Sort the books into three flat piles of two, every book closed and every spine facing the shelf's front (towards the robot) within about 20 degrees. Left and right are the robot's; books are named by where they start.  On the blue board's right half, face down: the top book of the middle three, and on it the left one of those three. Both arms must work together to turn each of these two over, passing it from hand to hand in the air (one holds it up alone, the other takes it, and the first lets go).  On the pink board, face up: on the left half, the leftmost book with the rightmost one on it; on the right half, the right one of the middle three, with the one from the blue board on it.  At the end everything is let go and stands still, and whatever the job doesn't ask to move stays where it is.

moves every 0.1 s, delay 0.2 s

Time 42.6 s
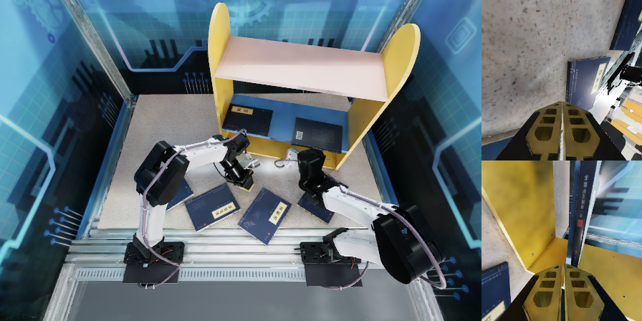C560 R571679367538536585505407537000 L508704335549579464565439454000

R498490505504499501500
R499494502
R499498501
hold
hold
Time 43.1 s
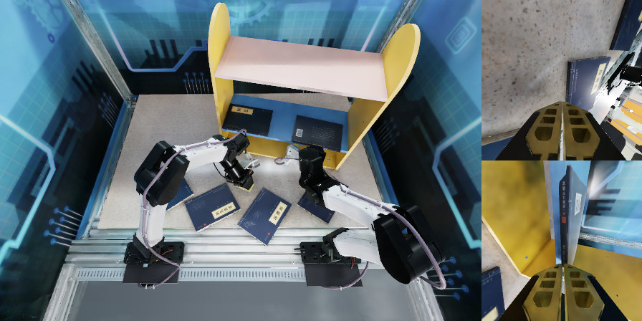C560 R570676369537532587505406533000 L508704335549579464565439454000

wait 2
R498500491
R496500482 L499500500
R496501474
R497506467
R502536457490508515500
R504562450482513531500
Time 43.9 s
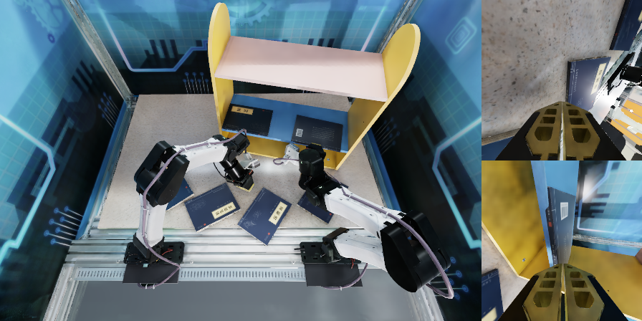C560 R566670366532528590508404527000 L508704335549579464565439454000

R504569445478517543500
R500567441476519548500
R494556441477521550500
R489547442477522550500
R486538445477525549500
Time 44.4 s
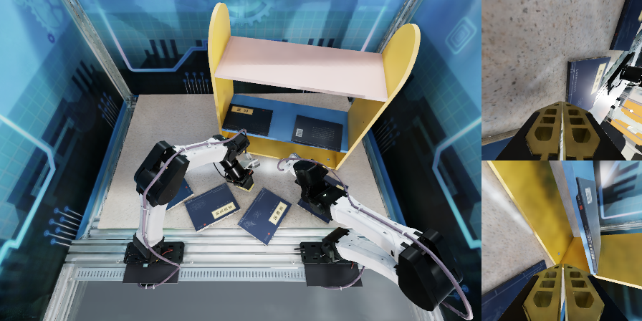C560 R564685351524555580555425536000 L508704335549579464565439454000

R485532447477527548500
R484529447476529545500
R485528447474530543500
R485526446473532541500
R486524447471534539500
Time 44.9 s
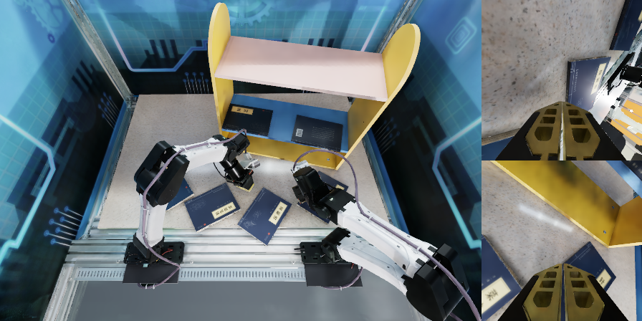C560 R557693337502578562595479523000 L508704335549579464565439454000

R486523446470535536500
R487523446468536534500
R488523445466536530500
R491525445464536528500
R495528446465532522500
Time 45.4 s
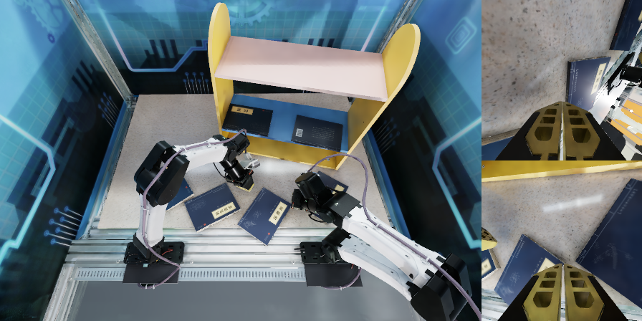C560 R549697325479587544594530483000 L508704335549579464565439454000

R499530448466528516500
R504528457474517507500
R509525466482508500500
R512521474487503496500
R513519477490501495500
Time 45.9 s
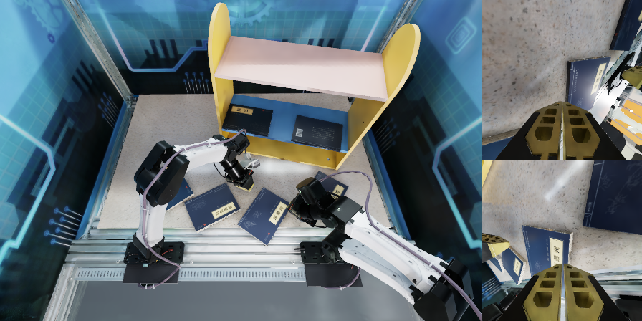C560 R544700315467590529575544450000 L508704335549579464565439454000

R514519478490501494500
R514519478490500494500
R514519478490500493500
R513516481492500494500
R509510487494500496500
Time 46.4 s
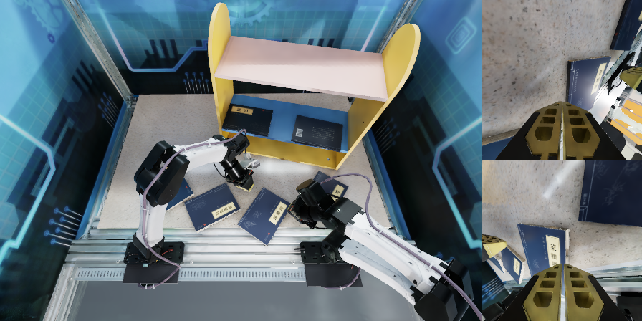C560 R545703312468591526574541448000 L508704335549579463565439454000

R506506492497500497500
R503503496
R502501498
hold
hold
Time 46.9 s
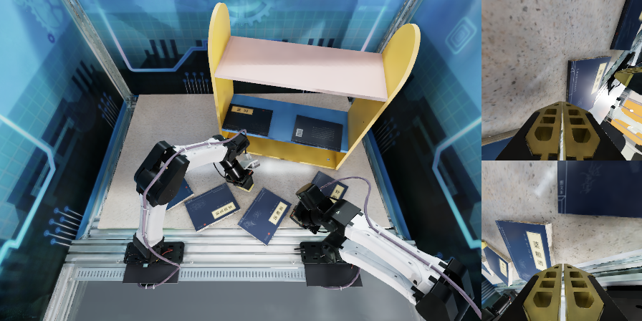C560 R547705309471593521576536446000 L508704335549579463565439454000

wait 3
R493506501 L502505494
R489511500 L504510489
R487513501 L505512487
R487511507502503501500 L508509490
R487507512504504502500 L509505495502498498500
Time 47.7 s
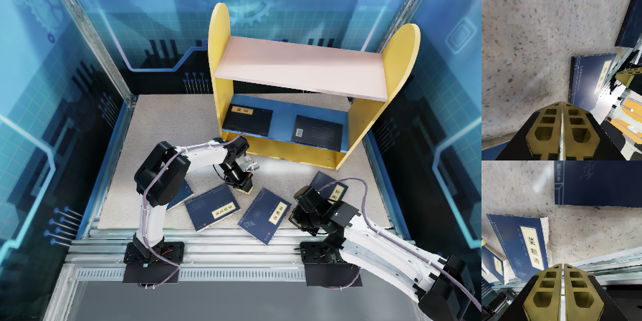C560 R546708306471594517578533447000 L507708331547579461565439455000

R488505513505504502500 L508504498502498498500
R490503512506503502500 L507502499502498498500
R492503512506503502500 L508501500
R493504512505503501500 L508501500
R494506512505502501500 L507502500
